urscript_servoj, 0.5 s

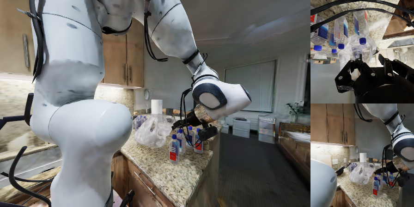R joints 16 -2 -51 -140 54 105 -133, 434 -59 246, 25 79 -56, -94 34 7, 60. Camera -61 -263 422, 80 59 -6, 60 -80 -1
servoj([0.2875, -0.0354, -0.8838, -2.4420, 0.9506, 1.8395, -2.3196])
rq_move(81)

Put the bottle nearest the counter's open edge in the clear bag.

servoj([0.2432, 0.2243, -0.8989, -2.3122, 1.0791, 1.6298, -2.5575])
rq_move(80)
